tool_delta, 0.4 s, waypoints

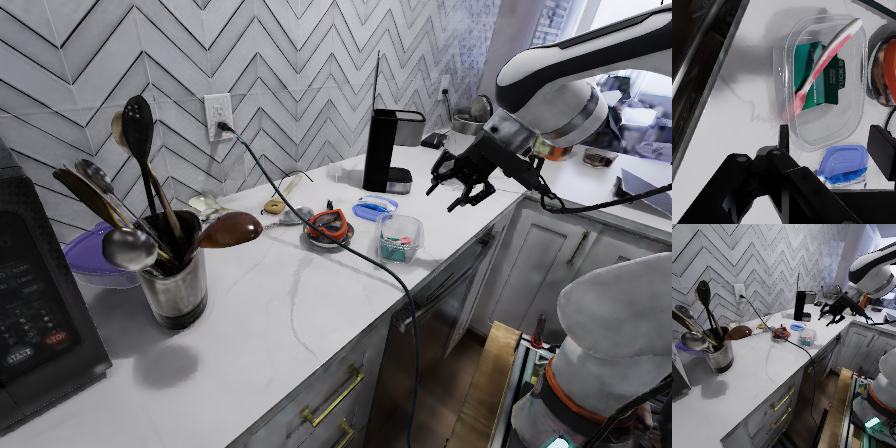R 261 321 667, -48 87 9, -84 -49 24, 60. Camera 476, 4 52 86, 100 -7 0

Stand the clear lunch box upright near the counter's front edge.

done
